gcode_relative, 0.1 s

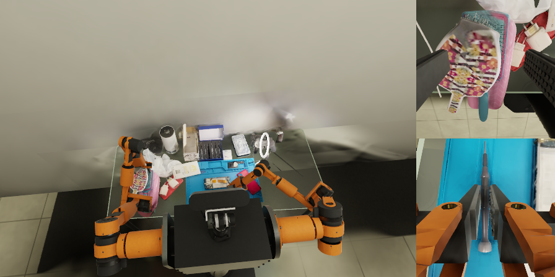R 332 -78 25, -4 50 -87, 100 8 0, 9. L 452 385 206, -1 -2 -100, -2 -100 2, 73. Camera -150 30 1440, 54 -2 -84, -9 -100 -3

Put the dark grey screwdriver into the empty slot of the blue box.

T1 G91 G1 X-0.3 Y0.1 Z4.3 A0.0 B0.0 C0.0 S0.0
